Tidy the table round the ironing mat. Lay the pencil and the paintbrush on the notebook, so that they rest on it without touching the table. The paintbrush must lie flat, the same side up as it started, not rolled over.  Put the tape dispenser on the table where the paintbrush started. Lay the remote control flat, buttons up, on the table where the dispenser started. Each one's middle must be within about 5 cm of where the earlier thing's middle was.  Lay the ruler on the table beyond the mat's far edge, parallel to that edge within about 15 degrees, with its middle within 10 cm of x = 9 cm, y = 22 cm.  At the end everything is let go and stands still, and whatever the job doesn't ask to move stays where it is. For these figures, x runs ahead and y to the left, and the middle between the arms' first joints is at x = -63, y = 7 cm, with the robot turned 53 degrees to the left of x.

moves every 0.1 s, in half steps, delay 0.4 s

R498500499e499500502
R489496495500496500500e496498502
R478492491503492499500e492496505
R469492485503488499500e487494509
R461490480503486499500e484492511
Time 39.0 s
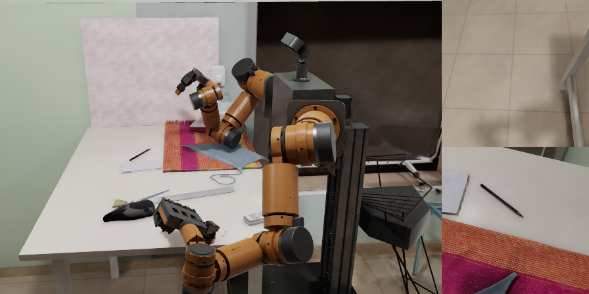C521 R444642822423563491480462409150e487683797 L461705558473596497425481564151e532690536

R454486476506484499500e481490512
R447486471507480497500e479488515
R443488466507478497500e476486516
R439488462508478495500e475482517
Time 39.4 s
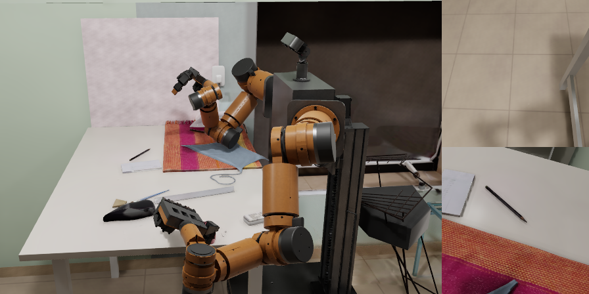C521 R439641819424563486486464408150e485682798 L461705558473596497425481564151e532690536

R437492460507478493500e472480518
R437494458507476493500e471478520
R438500456506476490500e472478522
R439506454506478487500e472476522
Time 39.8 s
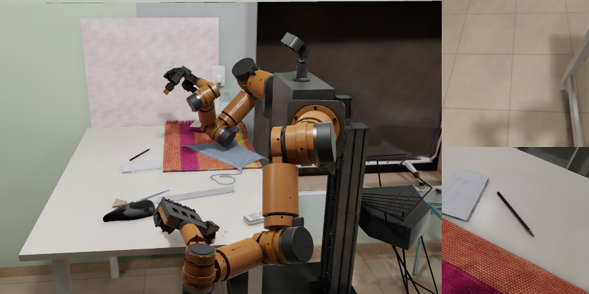C521 R427638812428566478500469405150e480679801 L461705558473596497425481564151e532690536

R441510455506478487500e472474525
R445516460506478487500e473476528
R450522463505480484500e476474527
R453528466505484482500e475472524
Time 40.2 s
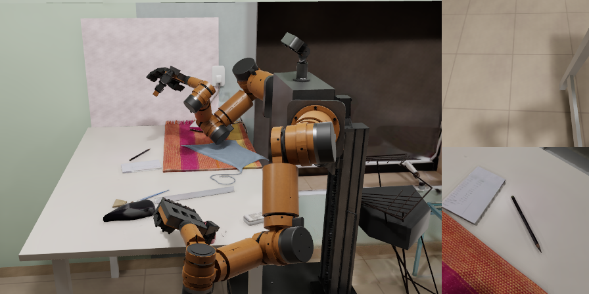C521 R413638802438572469516473405150e474675806 L461705558473596497425481564151e532690536

R456532472503486481500e477472526
R463536479501486479500e480474528
R470538484500488481500e481474526
R473540487500492481500e484474525
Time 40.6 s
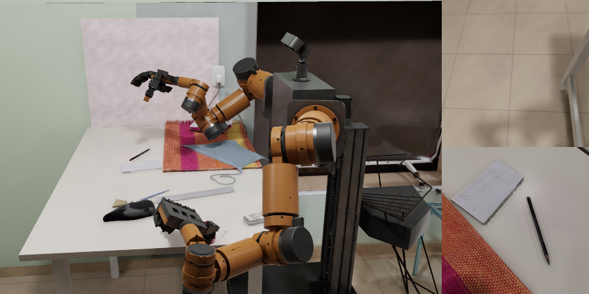C521 R401642793453580463528473408150e469669811 L461705558473596497425481564151e532690536

R478540493499494478500e483474523
R483538497498494480500e486476522
R486536500499496483500e489480521
R489534502498498485500e491482518
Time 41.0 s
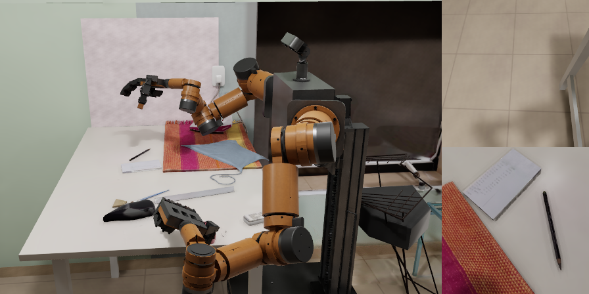C521 R393651788469586459532469411150e464664817 L461705558473596497425481564151e532690536

R493530503497500486500e492484516
R497526505499500487500e494486513
R497520505498500489500e495488511
R498514503498500492500e496492507
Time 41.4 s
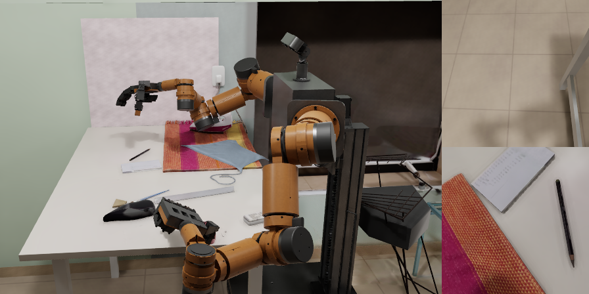C521 R390659788484589457531463412150e461659821 L461705558473596497425481564151e532690536

R499508502e498496503
Re499498502
hold
hold
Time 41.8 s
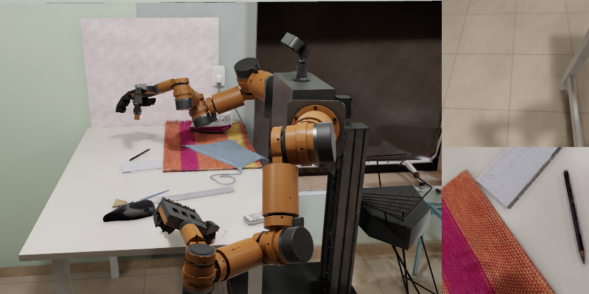C521 R389664788491589456528459413150e460656824 L461705558473596497425481564151e532690536

hold
hold
R503504492508492498460
R503510483518486497460
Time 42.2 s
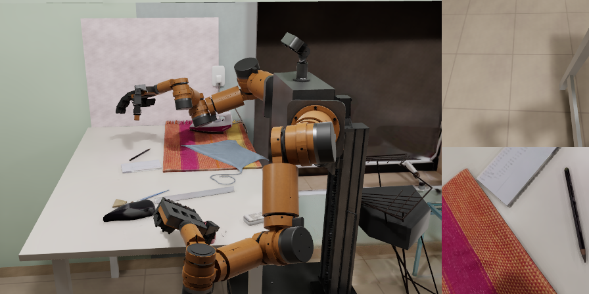C521 R389665788493589456527459413150e460656824 L461705558473596497425481564151e532690536

R505538470536472499460
R507564459549458500460e520538506
R507592462547458504463e533554516
R509610463541462507465
R508614477530472505500
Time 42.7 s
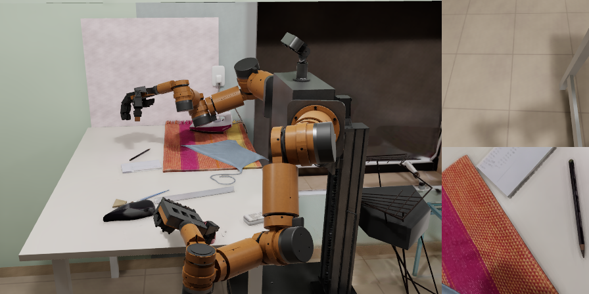C521 R389668786498594466535469412091e461657824 L461705558473596497425481564151e532690536

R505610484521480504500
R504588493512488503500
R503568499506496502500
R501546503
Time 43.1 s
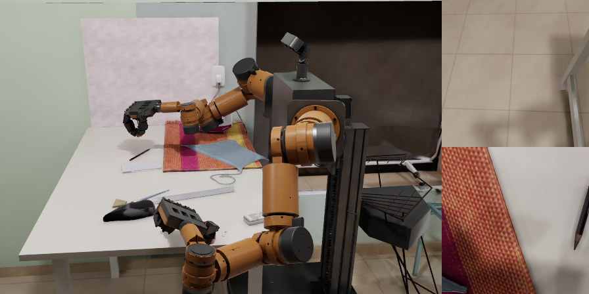C521 R390687777499600497560498420035e466665828 L461705558473596497425481564151e532690536

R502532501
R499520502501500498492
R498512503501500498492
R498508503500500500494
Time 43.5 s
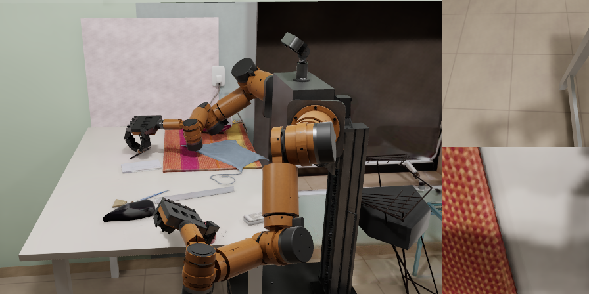C521 R391704776497600505566505425035e470671830 L461705558473596497425481564151e532690536

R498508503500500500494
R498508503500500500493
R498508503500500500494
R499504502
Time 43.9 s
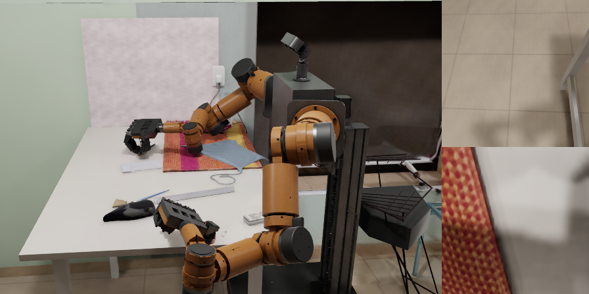C521 R391708776498600505566505425023e471672830 L461705558473596497425481564151e532690536

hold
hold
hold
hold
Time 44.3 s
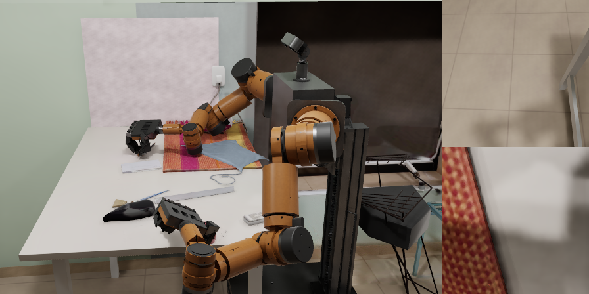C521 R390710777498600505566505425013e472672831 L461705558473596497425481564151e532690536

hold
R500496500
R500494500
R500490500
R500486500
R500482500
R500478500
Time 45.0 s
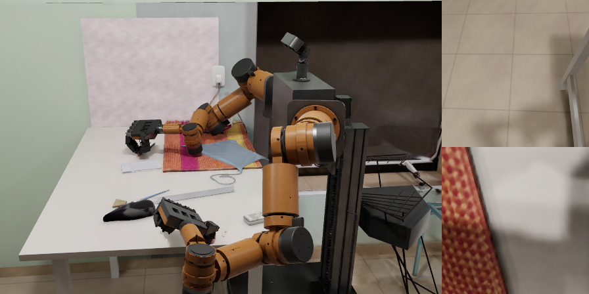C521 R390709777498600505566505425013e471672831 L461705558473596497425481564151e532690536

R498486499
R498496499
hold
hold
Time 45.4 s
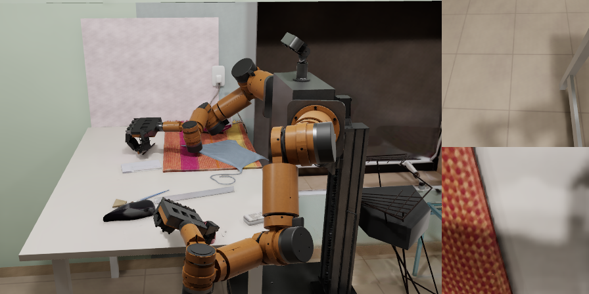C521 R390706777498600505566505425013e471671831 L461705558473596497425481564151e532690536

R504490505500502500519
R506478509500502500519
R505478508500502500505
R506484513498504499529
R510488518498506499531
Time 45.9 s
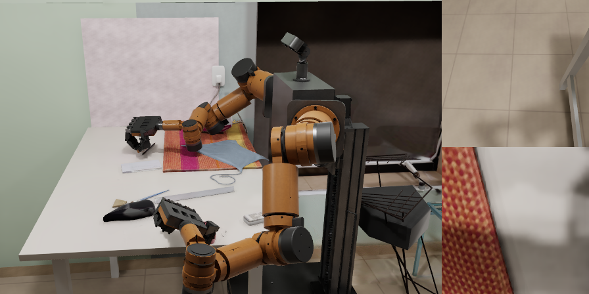C521 R390704777498600505566505425020e470670831 L461705558473596497425481564151e532690536

R512488522500508500510
R513488520498508499500
R513492520498506499530
R514498523498506499531
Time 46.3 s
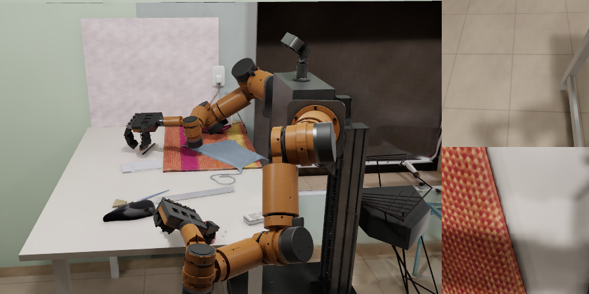C521 R392701779498600505564505424052e470670832 L461705558473596497425481564151e532690536

R513500525498508499510
R513498525501508498500
R509498515501506498500
R509506515498506499529
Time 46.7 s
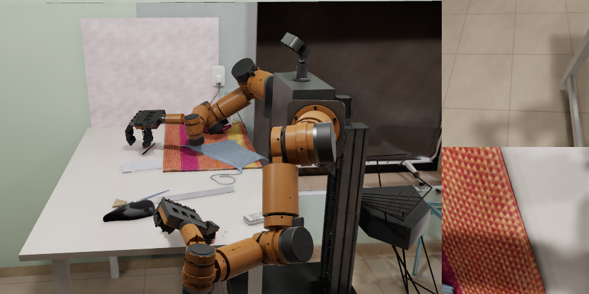C521 R395699784499600504560504420087e470670833 L461705558473596497425481564151e532690536

R512510519498506499529
R512512522498506499510
R511510516500506500500
R509514513
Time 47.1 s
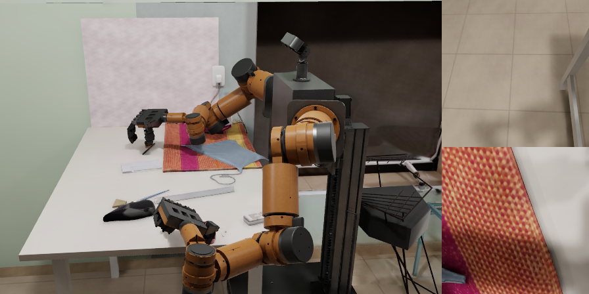C521 R397699788500600504555503417100e471671834 L461705558473596497425481564151e532690536

R507522511498504499500
R504520509
R501516503
R493510503
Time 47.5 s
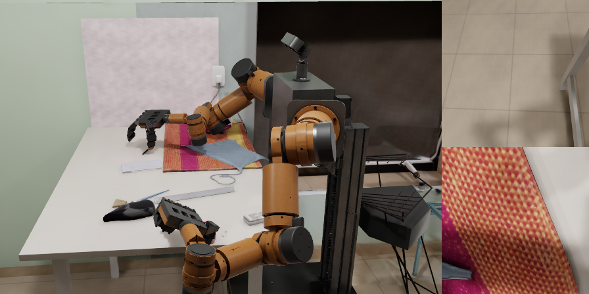C521 R399700792501600503552502414119e472672835 L461705558473596497425481564151e532690536

R486504503
R478500505500502500500
R472498506500504500500
R472498506500504500500
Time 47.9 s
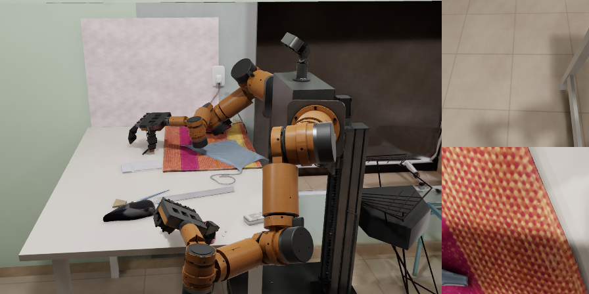C521 R400704794501600502550501414119e474673836 L461705558473596497425481564151e532690536

R474500507500506500500
R474500507500506500500
R474498507500506500500
R481498507
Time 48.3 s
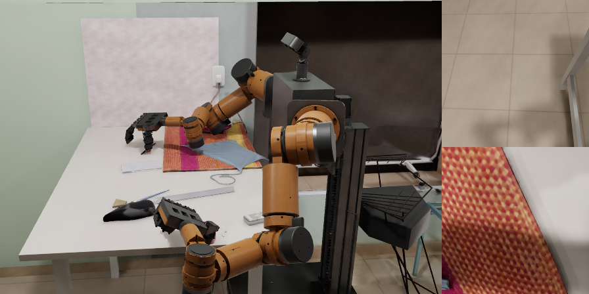C521 R395705795502600503549502413119e472672835 L461705558473596497425481564151e532690536

R482500510500504500500
R477500514500506500500
R474498514500506500500
R478498512500506500500
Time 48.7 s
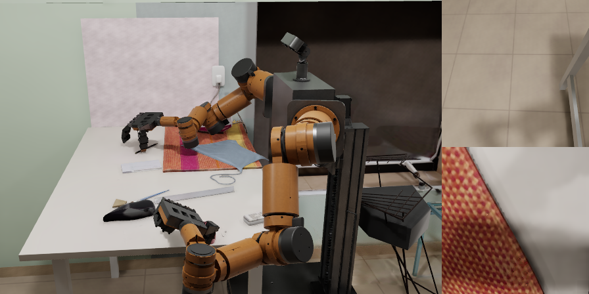C521 R390705796502600503545502411120e471670833 L461705558473596497425481564151e532690536

R480500516500506500500
R481500519499506502500
R480500520499506502500
R481500519500506500500
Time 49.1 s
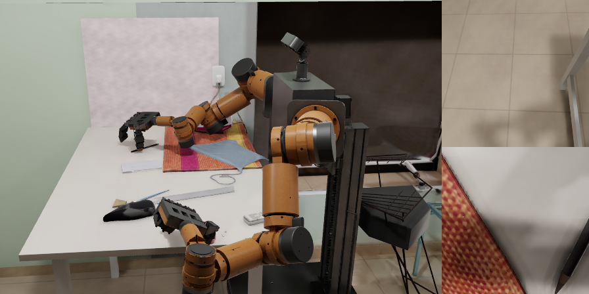C521 R385705799502600503541502409120e470669832 L461705558473596497425481564151e532690536

R487498513
R488498516500504500500
R486500522500506500500
R485500524500506500500
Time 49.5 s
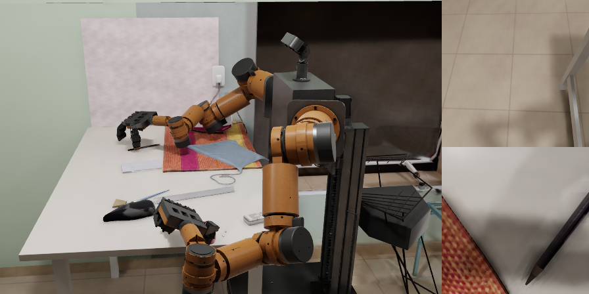C521 R381705803502600502537501407120e469668832 L461705558473596497425481564151e532690536

R485500524500506500500
R488500519
R493500519500504500500
R491500525500506500500
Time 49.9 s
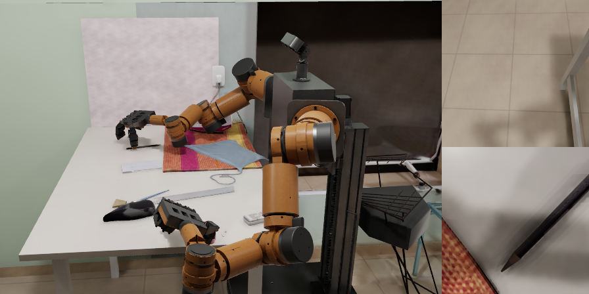C521 R378705807502600502534501406120e468667832 L461705558473596497425481564151e532690536

R490498527500506500500
R492498523500506500500
R494500520
R495500518500504500500
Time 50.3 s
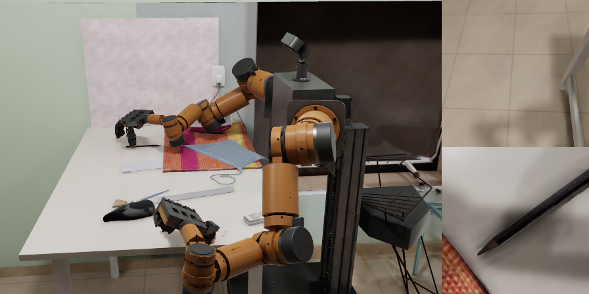C521 R376705811502600502531501405120e468667832 L461705558473596497425481564151e532690536

R500492507
R503484492
R512486489502502501472
R521490492502502501472
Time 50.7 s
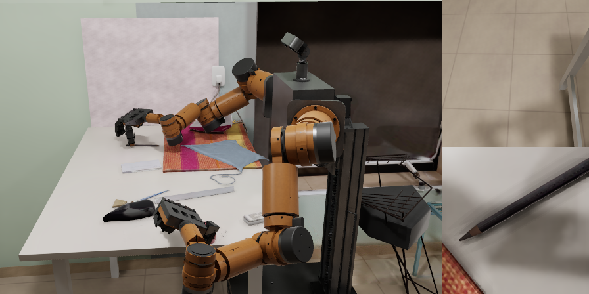C521 R374705816502600502528501404120e467666833 L461705558473596497425481564151e532690536

R522494495
R519494496502502501500e508514495
R517494496e507514493
R512500496
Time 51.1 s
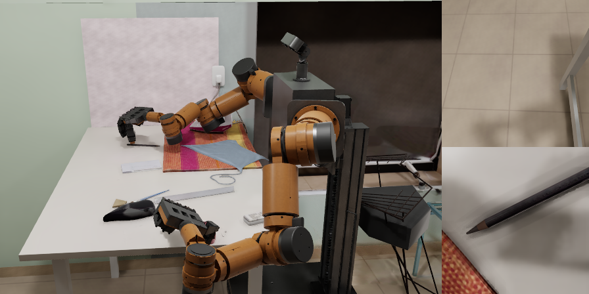C521 R376702816502600503525502403091e467666832 L461705558473596497425481564151e532690536

R511502498500502500471
R512502496502502501471
R512504496
R511504498
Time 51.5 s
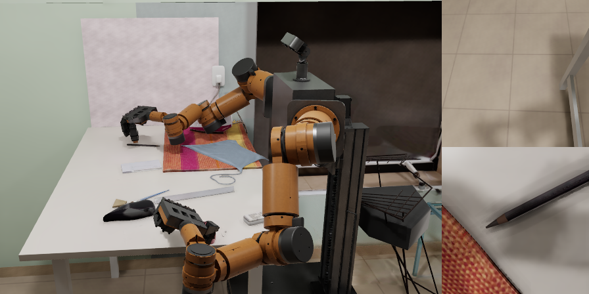C521 R380701815501600504524503403091e468668832 L461705558473596497425481564151e532690536

R511502498
R509502496
R508504498500502500500
R508502498
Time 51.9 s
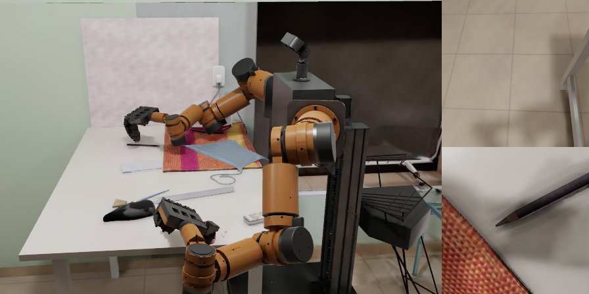C521 R383701814501600504523504403062e469669831 L461705558473596497425481564151e532690536

R507502497
R506502499
R506502499502502501480
R506502499502502501480
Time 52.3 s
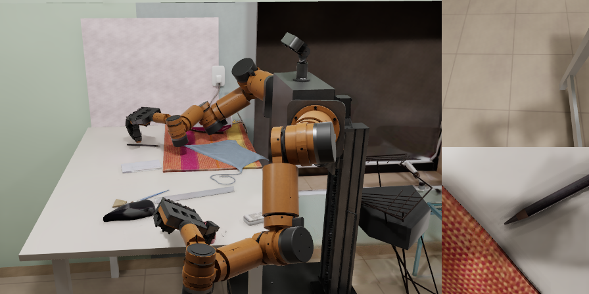C521 R385702814501600504523504403062e469669831 L461705558473596497425481564151e532690536

R504504498
R503504499
R503502499
R503502499
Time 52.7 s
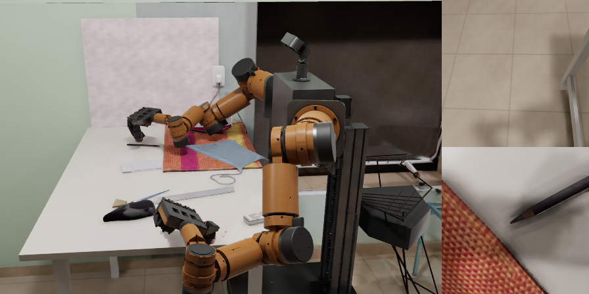C521 R386702814501600505522505403041e470670831 L461705558473596497425481564151e532690536

R503504499
R504504498
R506502499
R503502499
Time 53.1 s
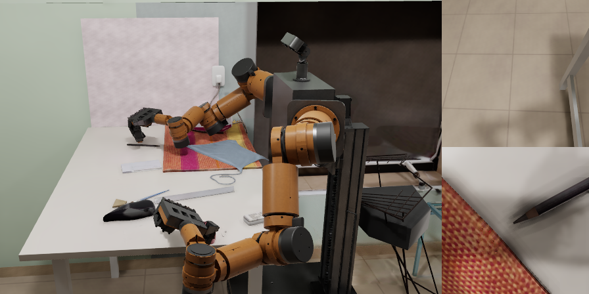C521 R387703813501600505522505402041e470670831 L461705558473596497425481564151e532690536

R500504500500500500494
R500504500500500500494
hold
hold
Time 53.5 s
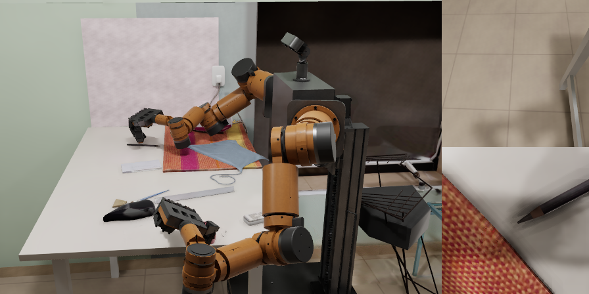C521 R387704813501600505522505403041e470671831 L461705558473596497425481564151e532690536

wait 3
R503500499500508500500
R506500499500516500500
R509502494500526500500
R511504493500532500500
R510502492500526500500
